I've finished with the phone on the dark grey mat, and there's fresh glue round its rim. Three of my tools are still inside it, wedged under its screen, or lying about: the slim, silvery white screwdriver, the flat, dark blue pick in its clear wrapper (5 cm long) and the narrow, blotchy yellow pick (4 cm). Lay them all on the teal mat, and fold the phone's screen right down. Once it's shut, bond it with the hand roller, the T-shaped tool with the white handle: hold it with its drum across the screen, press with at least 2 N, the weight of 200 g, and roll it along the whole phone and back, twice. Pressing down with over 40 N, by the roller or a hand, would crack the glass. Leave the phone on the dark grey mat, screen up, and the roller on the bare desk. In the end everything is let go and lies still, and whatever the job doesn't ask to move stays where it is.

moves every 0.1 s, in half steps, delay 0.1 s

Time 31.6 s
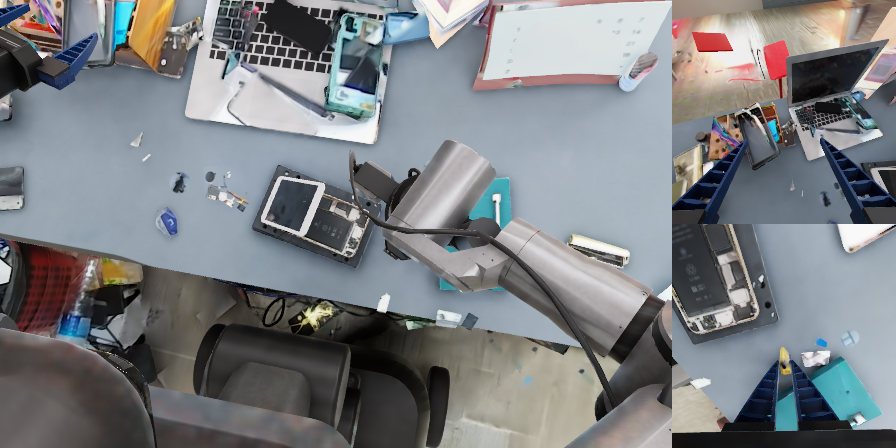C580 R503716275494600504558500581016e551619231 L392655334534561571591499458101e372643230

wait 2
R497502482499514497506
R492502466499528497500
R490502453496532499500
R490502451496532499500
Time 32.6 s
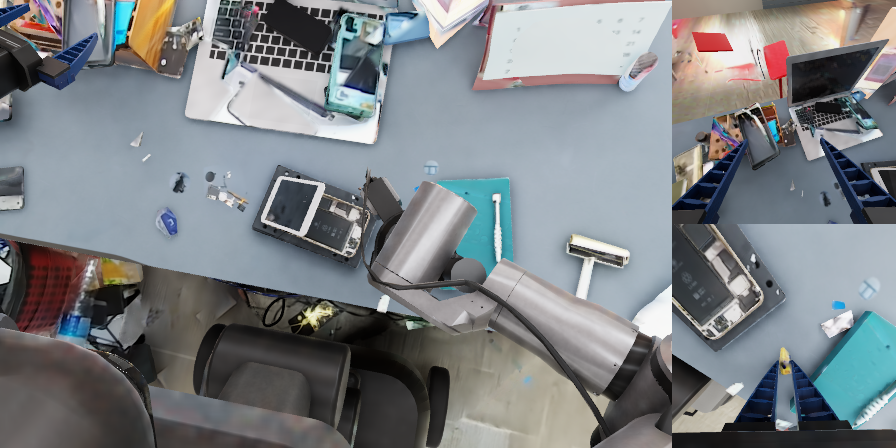C580 R501716263497600505585500552016e551622223 L392655334534561571591499458101e372643230

R509502452496538499500
R509502452496538499500e511498472
R511504453496538499500e509498471
R511504453496536499500
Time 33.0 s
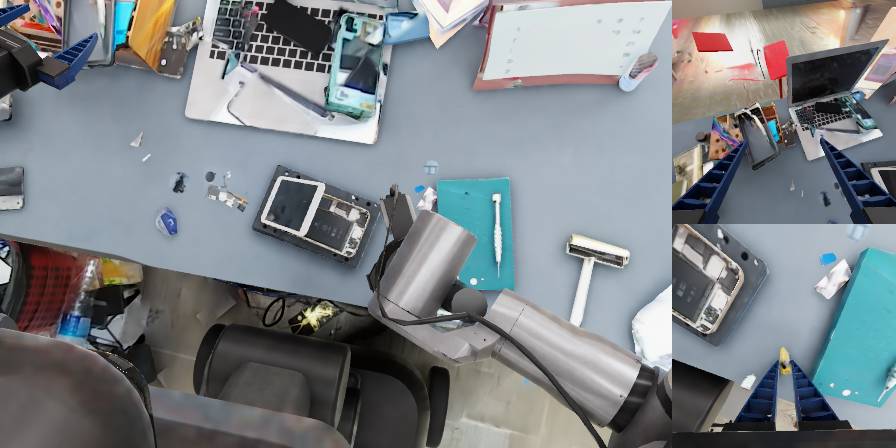C580 R502716255498600504597501526016e553624217 L392655334534561571591499458101e372643230

R509504451494534498500
R500500500500500500500
R500500500500500500500
R502502521500494500500
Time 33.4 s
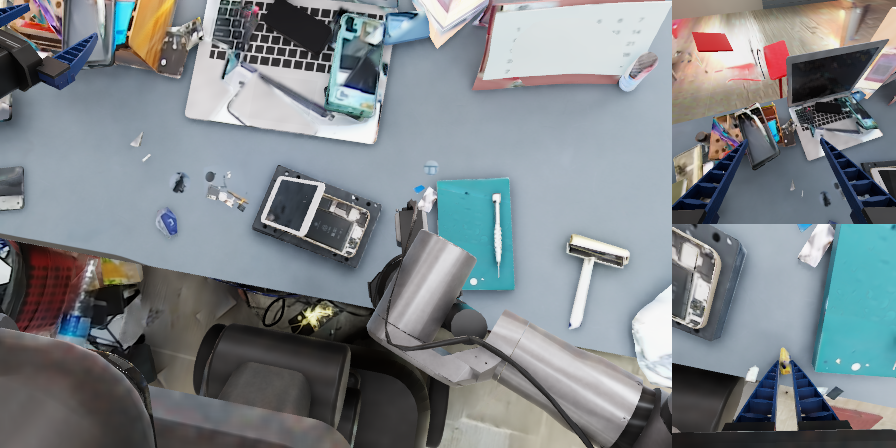C580 R503716250499600503599501510016e553624213 L392655334534561571591499458101e372643230

R502500521
R502500513
R505502512
R503500511
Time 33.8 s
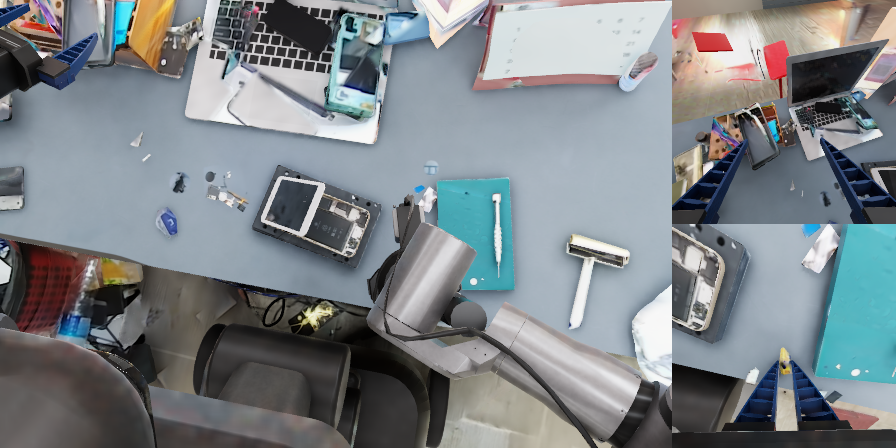C580 R502716252499600503599501512016e553624214 L392655334534561571591499458101e372643230

R504500508
R504500508
R504500508
R505502497501506498500
R508502488501512496500
R509502478499514497500
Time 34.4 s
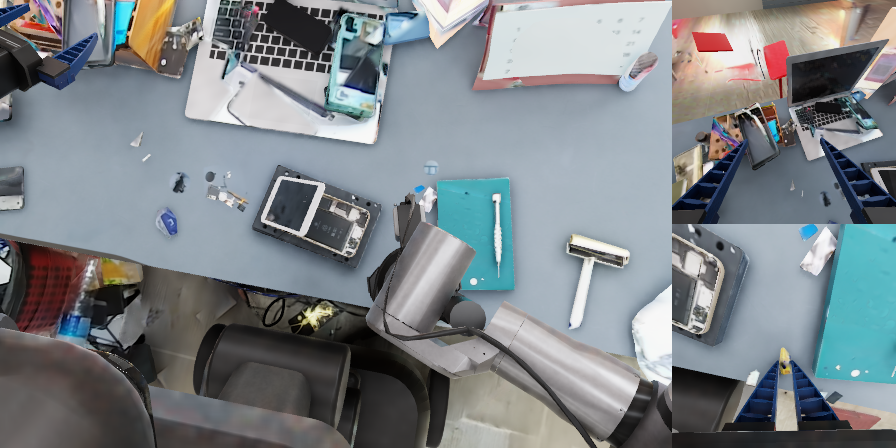C580 R502716252499600504600501510016e552625214 L392655334534561571591499458101e372643230

R508502467496512499500e493514456
R507502477498508499500e491516457
R503502478498508499500
R505502477498508499500
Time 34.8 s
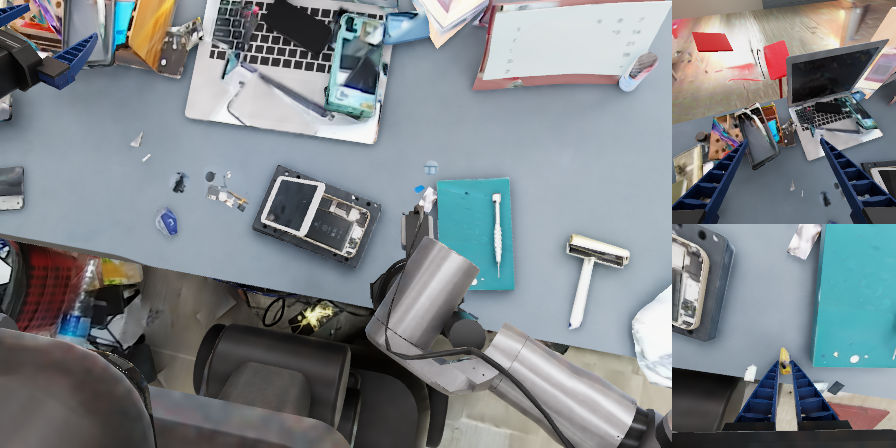C580 R503716248500600504600500503016e552627208 L392655334534561571591499458101e372643230

R505502477496508499500
R500500500500500500500
R500500500500500500500
R503502511
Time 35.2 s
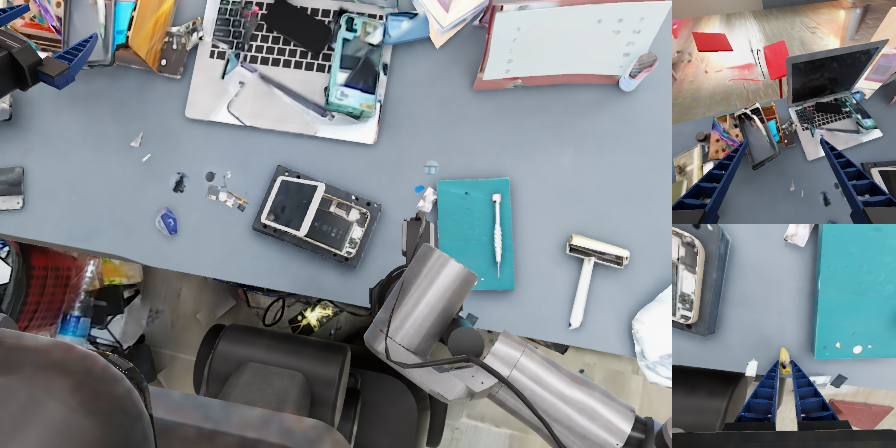C580 R503716246500600503600500500016e551627207 L392655334534561571591499458101e372643230

R501500511
R501500511
R502500507
R502500507
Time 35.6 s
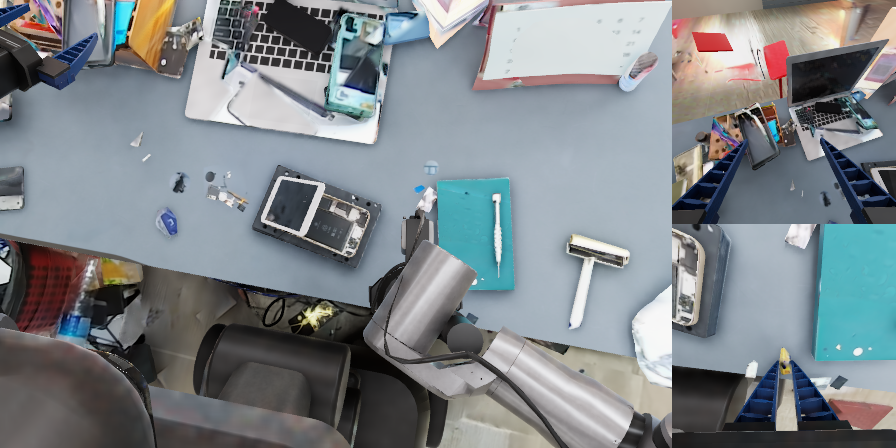C580 R503716247500600503600500500016e551627207 L392655334534561571591499458101e372643230

R504500499500504500500
R505500491500506500500
R506500487500508500500
R507500485500506500500e487514460
R506500487498504499500e484516457
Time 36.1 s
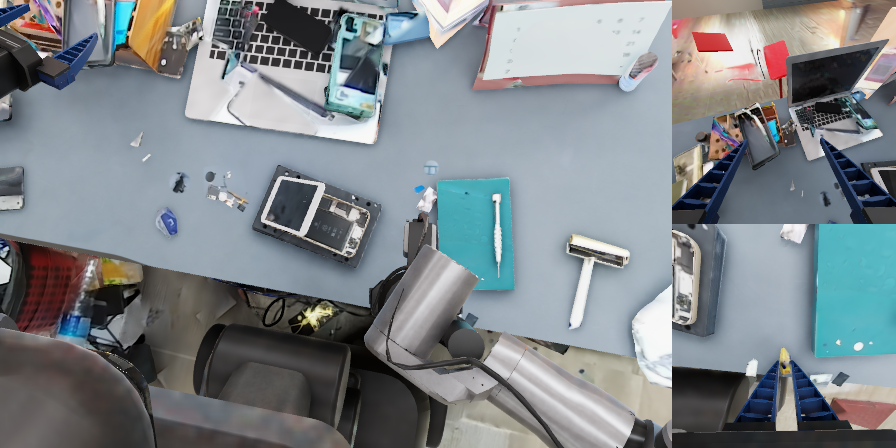C580 R503716246500600503600500497016e551627205 L392655334534561571591499458101e372643230

R503500484498508499500
R504500487500506500500
R505500485498506499500
R505500491e490506478
